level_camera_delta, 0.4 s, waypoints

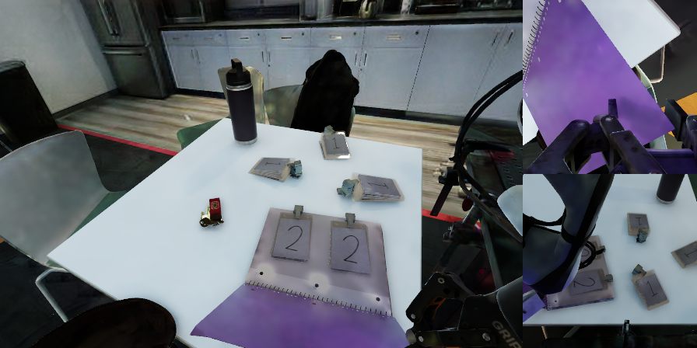R 134 326 70, -50 87 -3, 23 10 -97, 48. Camera 467, -5 61 79, 100 7 0

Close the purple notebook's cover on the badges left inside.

R521464537491527489487
